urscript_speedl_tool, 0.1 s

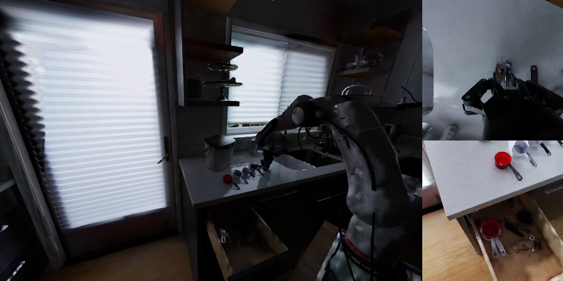R 443 507 991, 3 100 2, -80 3 -60, 43. Camera 525, 0 27 96, 100 -1 0

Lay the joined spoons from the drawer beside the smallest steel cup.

speedl(in_tool([-0.003, -0.001, -0.004, 0.00, 0.00, 0.00]), a=5)
rq_move(246)
